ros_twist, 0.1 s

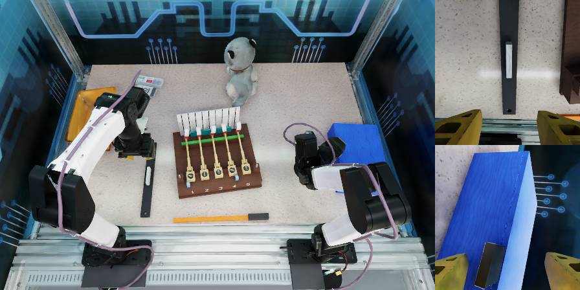R 307 -385 81, 55 -74 -39, 22 -32 92, 59. L 250 238 156, -1 1 -100, 1 -100 -1, 41. Camera -173 7 956, 50 0 -87, -1 -100 0

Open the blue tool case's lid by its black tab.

right_twist: {linear: {x: 0.005, y: -0.005, z: 0.060}, angular: {x: -0.02, y: -0.01, z: -0.02}}
right_gripper: {position: 0.060}
left_twist: {linear: {x: 0.000, y: 0.000, z: 0.000}, angular: {x: 0.00, y: 0.00, z: 0.00}}
left_gripper: {position: 0.042}
